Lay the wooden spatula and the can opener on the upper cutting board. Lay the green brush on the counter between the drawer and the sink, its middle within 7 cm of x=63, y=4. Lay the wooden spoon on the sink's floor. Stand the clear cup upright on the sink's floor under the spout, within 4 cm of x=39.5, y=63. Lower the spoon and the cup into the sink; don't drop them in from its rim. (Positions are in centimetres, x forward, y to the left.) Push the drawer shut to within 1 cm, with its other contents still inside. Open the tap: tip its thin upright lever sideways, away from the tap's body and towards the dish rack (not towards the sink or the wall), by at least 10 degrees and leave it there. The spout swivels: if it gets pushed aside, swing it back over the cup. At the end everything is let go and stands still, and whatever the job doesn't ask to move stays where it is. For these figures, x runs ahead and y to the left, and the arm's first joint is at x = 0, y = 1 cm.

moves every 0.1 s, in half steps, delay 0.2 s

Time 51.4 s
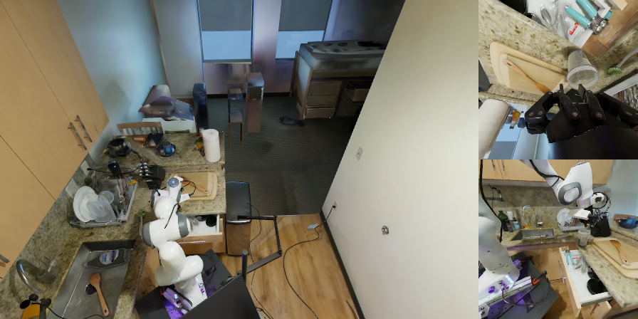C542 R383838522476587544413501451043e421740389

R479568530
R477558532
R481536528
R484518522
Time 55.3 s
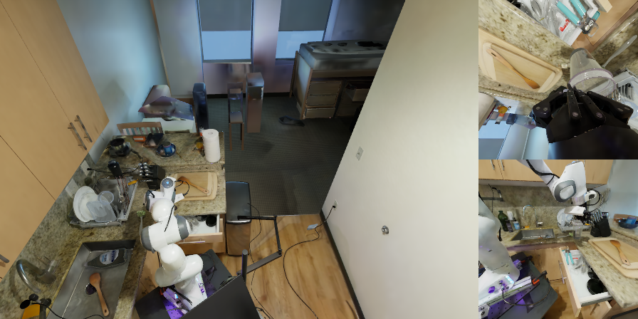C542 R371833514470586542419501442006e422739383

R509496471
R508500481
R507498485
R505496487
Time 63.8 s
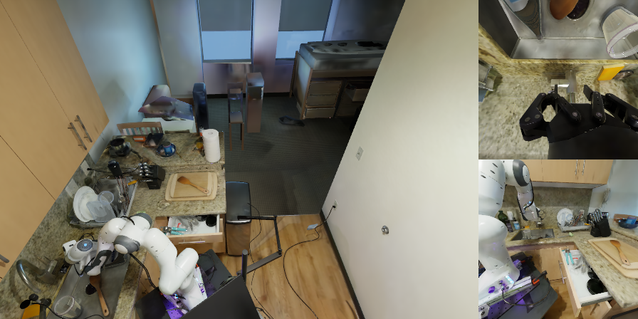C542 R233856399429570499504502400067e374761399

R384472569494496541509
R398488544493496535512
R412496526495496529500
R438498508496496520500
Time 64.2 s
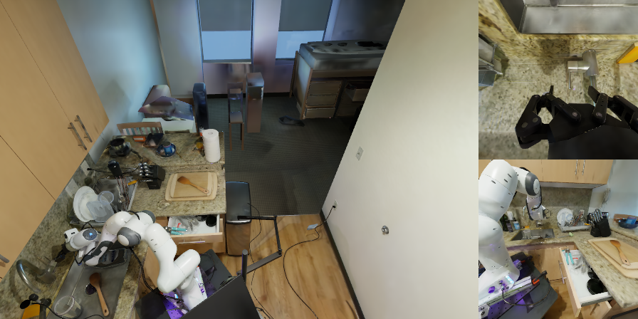C542 R220848415418556497504501400085e371770410

R460498500497496514500
R475498494499498510500
R485498491499498508500
R491498489501498506500
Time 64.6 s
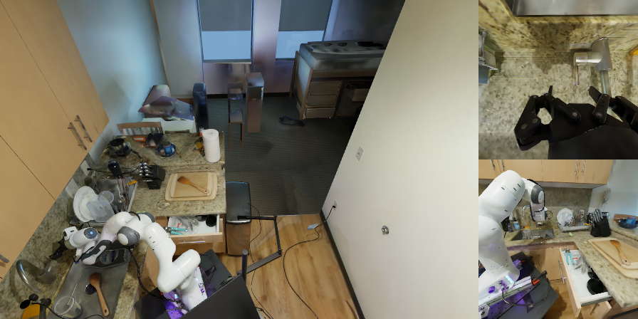C542 R212848418413550496505500400088e366779415

R493500487501498506500
R495504486
R495504490
R498504496
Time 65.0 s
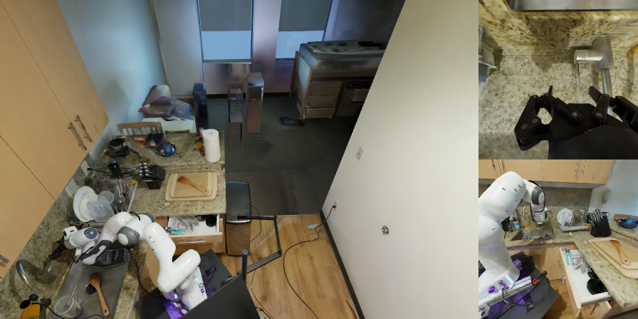C542 R211847418412548495505500400088e366780415

hold
R500500504
R500498504
hold
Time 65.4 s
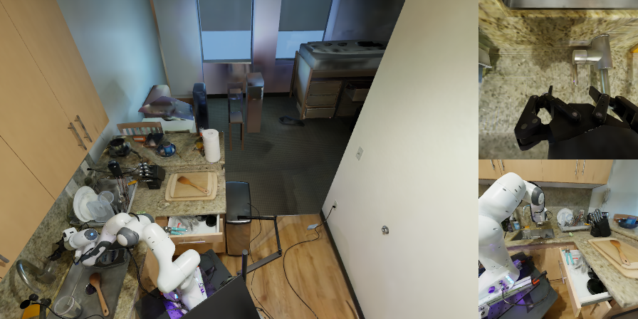C542 R210848417412547495506500400088e365781415

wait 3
R478514500
R452528501
R432538500
R420548502
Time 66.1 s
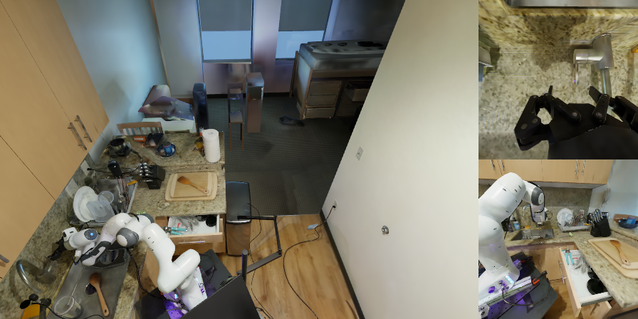C542 R209848417412547495506500400088e364782414

R420546504
R424542505
R444528507
R463516510
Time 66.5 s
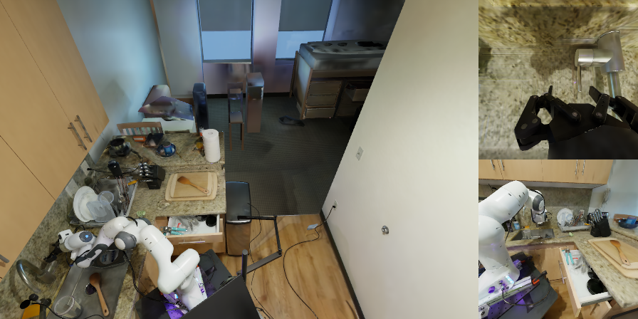C542 R201854416412548495506500400088e359791413

R478508520
R485504530
R489502537
R492502543
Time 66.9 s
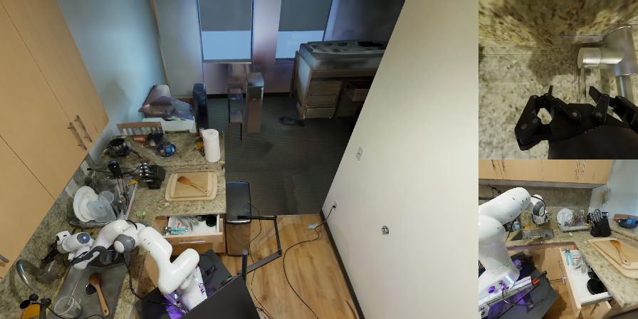C542 R196856417412547496505500400088e356798413

R494504547
R496504545
R497504536
R497502530
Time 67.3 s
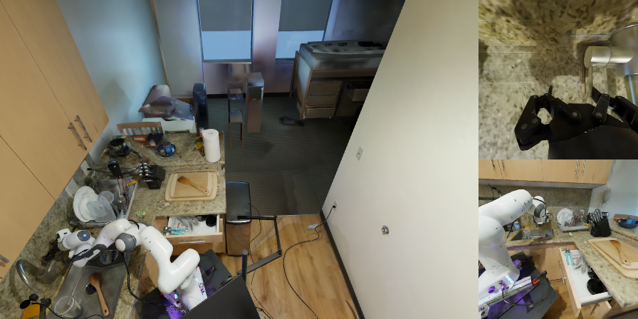C542 R195856420412547496505501400088e356801415

R498500526
R498498522
R498496520
R500496520
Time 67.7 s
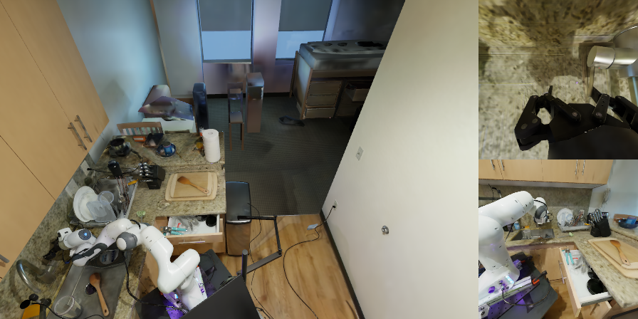C542 R195857422412547495505500400088e356803416

R500496518
R500498516
R501498510
hold
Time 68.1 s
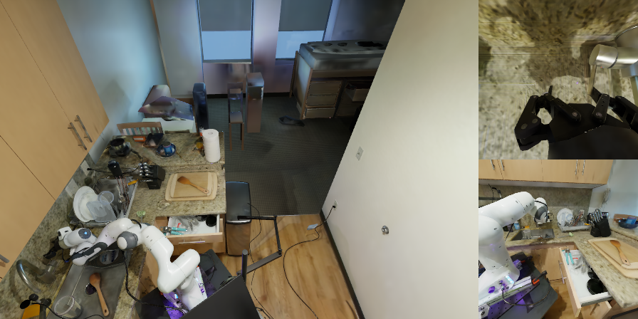C542 R195856424412547495505500400088e357803417

hold
R499502494
R499502494
R501502494
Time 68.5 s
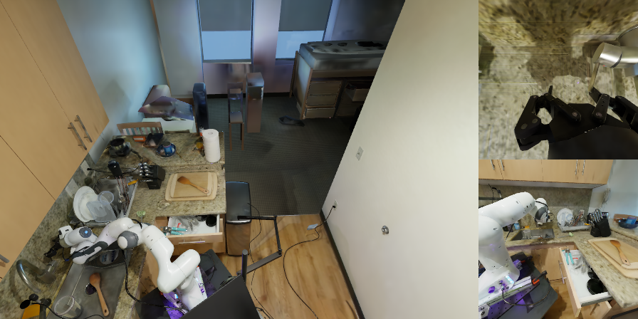C542 R195856425412547496505500400088e357803418

R501502494
R501502494
R501502494
R501502494
R501502494
R507500485
R514496479
R540482480
R567464490
R617452505500500496500
R663448521499502490500
R702466537498502480500
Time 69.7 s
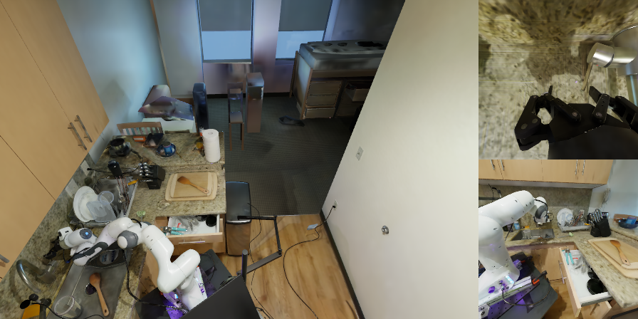C542 R197854422411545494507501400088e359799418

R727486541497502472500
R741502537497500468500
R742514531497500464500
R739522525496500462500
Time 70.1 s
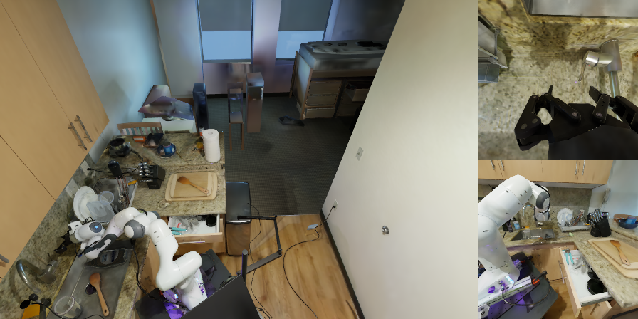C542 R217848428413549494507501400088e373783425

R735522524499500464500
R729524524501500466500
R724526529501498466500
R716530534503498466500
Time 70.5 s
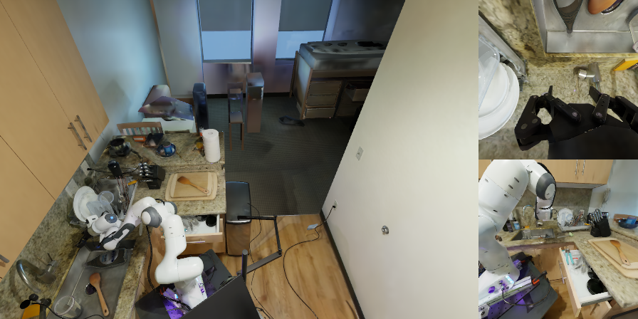C542 R247848436421561492508497400088e398770434

R709530538501498468500
R701532543501498470500
R693534544499498470500
R683534547495498472500
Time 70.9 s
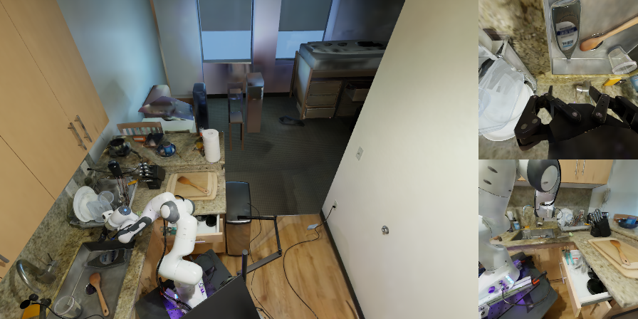C542 R277852444433574492508497400088e424765435

R675534550494500474500
R670536554492500475493
R666536557492500477493
R660538561492500477492
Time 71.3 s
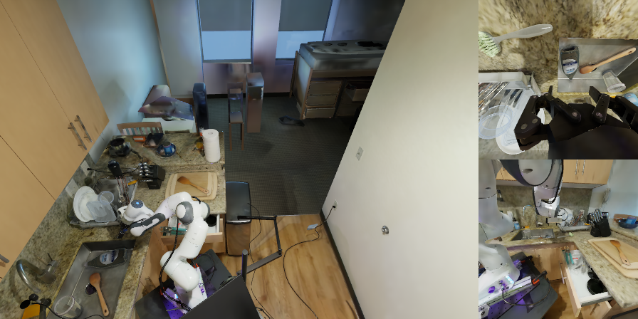C542 R305857454446584493508497400087e445765432

R657540563492500477500
R651542568492500475494
R647544572492500475500
R646544581494502474493
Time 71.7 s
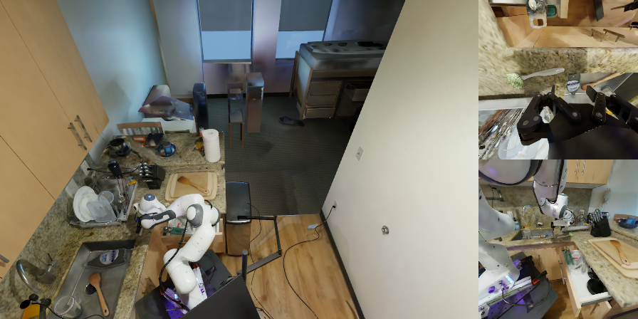C542 R330864466458591492507494400078e458766427

R645546587493502473500
R643556585494502474495
R642564583496502474500
R615580563498502480500
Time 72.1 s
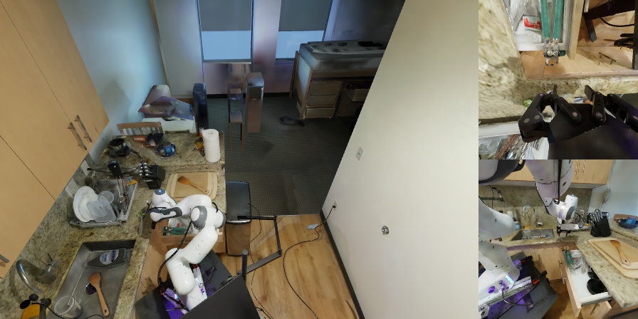C542 R353871478471595489506490401071e465768424

R593594545500502484500
R559586527503500488500
R532574517503500492500
R511544513506500495500
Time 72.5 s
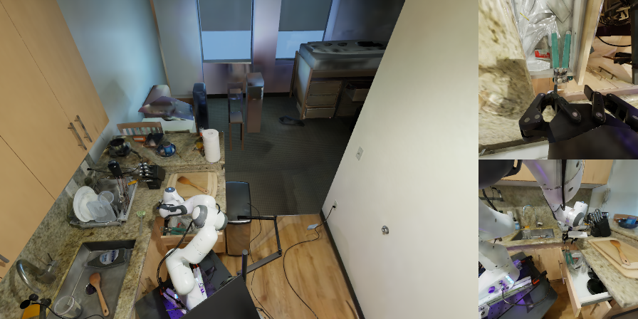C542 R372886486479597485504486401069e466770425

R501520514506500497500
R497506514
R497500514
R499502514
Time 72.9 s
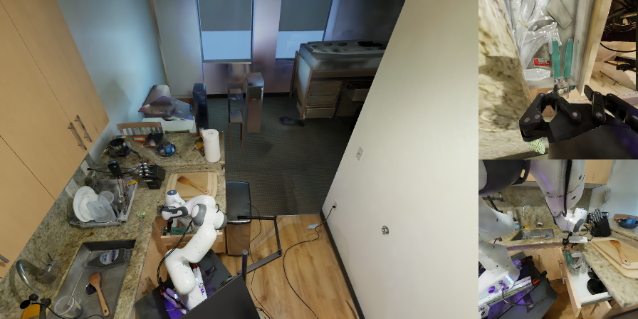C542 R374891486481597485505486401069e465771427

R499502512
R501502510
R503500508
R504500504
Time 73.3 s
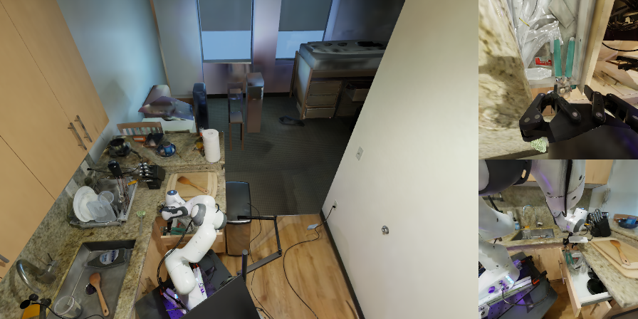C542 R373891488480597486504487401069e464771427

hold
hold
hold
R497500494
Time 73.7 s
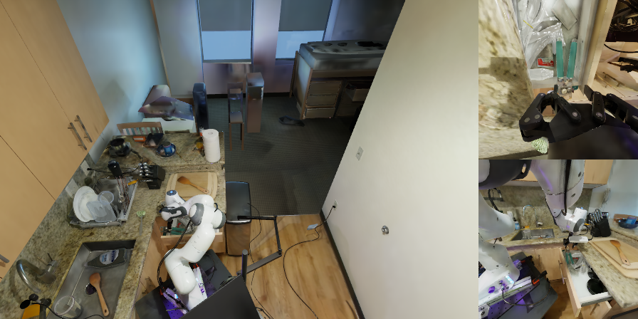C542 R374891489482598488505489401069e463769427

R497500494
R495500494
R495500494
R497500494
R498500496
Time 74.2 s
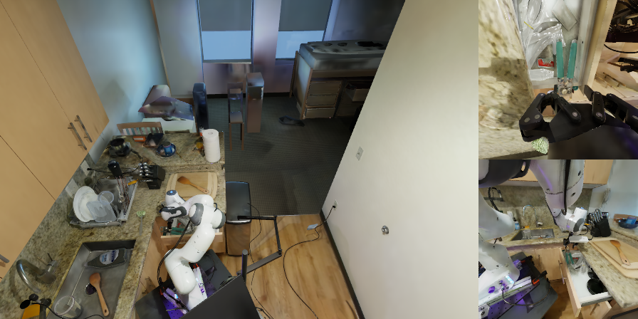C542 R374891489482598488504489401069e462769427

R498500496
R498500496
R498528498
R498554500
R498572500
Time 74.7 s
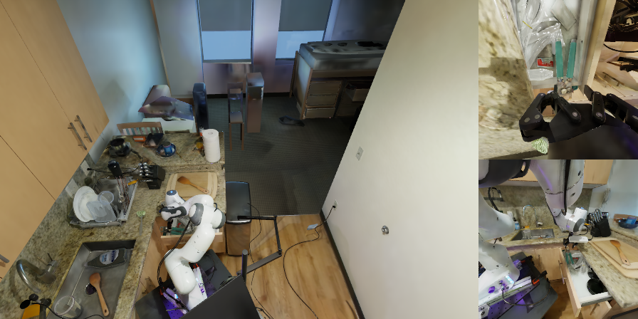C542 R374891488482598488504488401069e462769427

R498578502
R494574505
R493570509
R493564511
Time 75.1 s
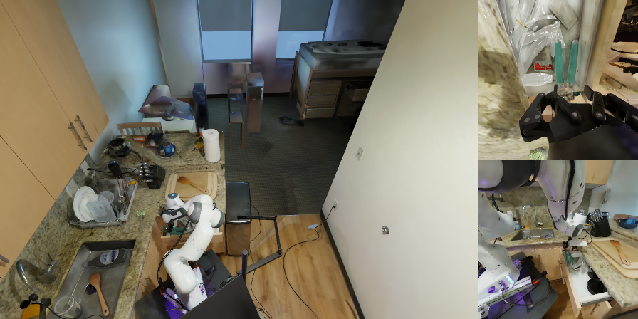C542 R374900487482597487504487401069e460771430

R491560513
R489544511
R489528511
R489516511
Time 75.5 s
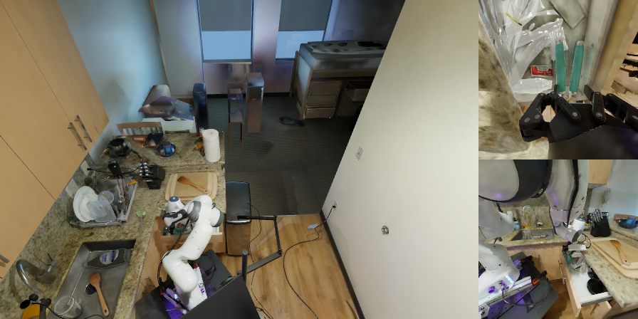C542 R375908487482597487505488401069e459774434

R491512509
R493512509
R493512507
R492510505
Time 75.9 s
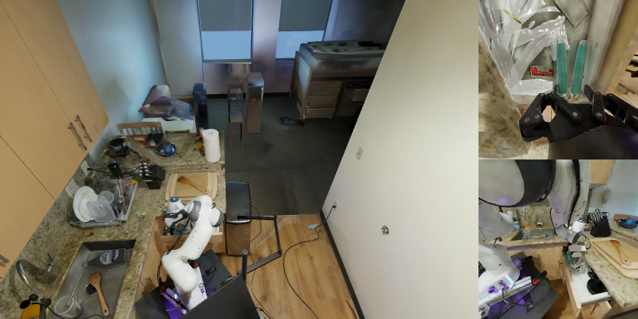C542 R375910488481597487505488401069e458776435

R492508503
R496504502
hold
hold
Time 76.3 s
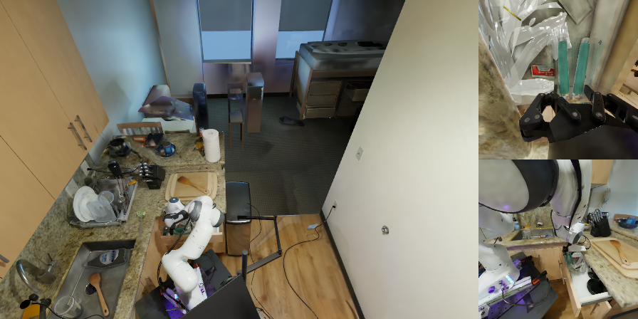C542 R373911488481597488504488401069e459778436

R504498500
R506498497
R506498497
R504498498
R504498498
hold
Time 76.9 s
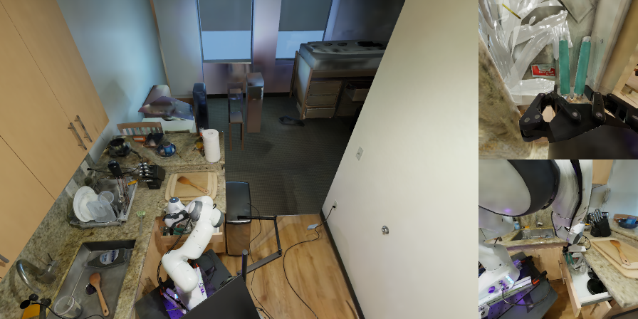C542 R373911489481597488504488401069e459779437

hold
hold
R502498500500502500460
R502498500500502500460
R502498500500502500460
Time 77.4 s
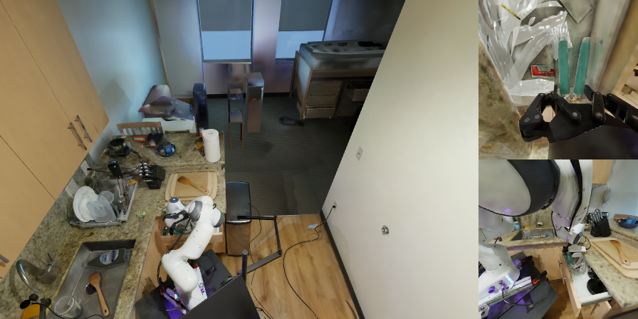C542 R373911488481597487504488401067e459779437

R502498500500502500460
R500498496500500500460
R500498496500500500460
R500498496500500500460
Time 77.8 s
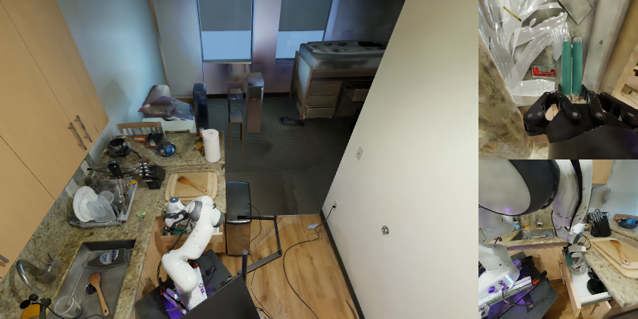C542 R374911489481597488504488401050e459778437

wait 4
R502480498
R504462500
R506446501
R510434501
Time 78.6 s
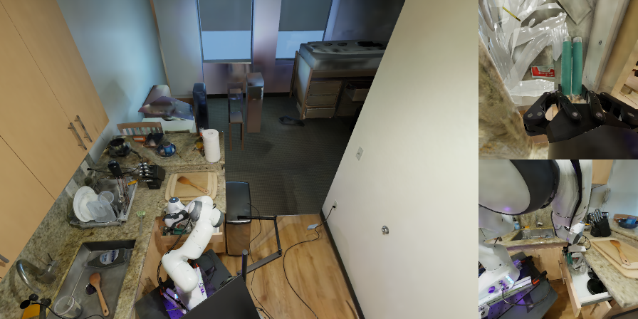C542 R374911488481597488504488401050e459778436

R514422499
R516414496
R516384498
R518358500
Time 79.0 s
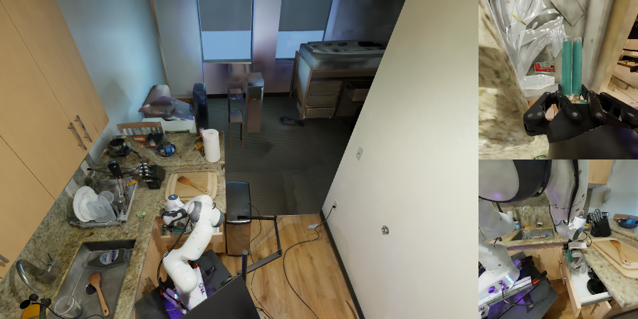C542 R373901489481597488501488401050e460772431

R522340516
R527334530
R529360551
R527382574
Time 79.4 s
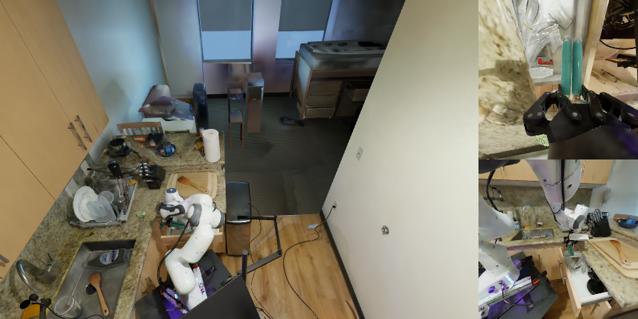C542 R374884489481597487501487401050e461765424

R521412578
R515430575501496506490
R507450556501496506490
R502464540499496506490
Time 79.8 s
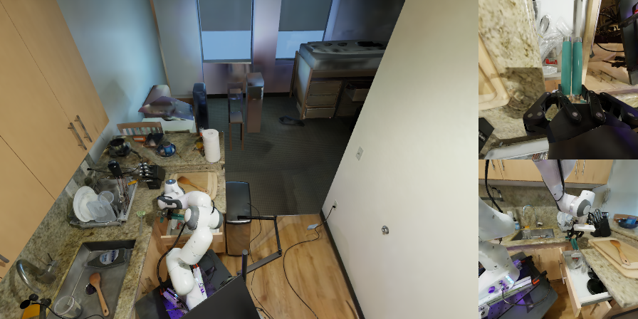C542 R377869495483598488501488401050e460760418

R501476528499496506490
R500480524499496506490
R502482524499496506490
R504482524499496506490
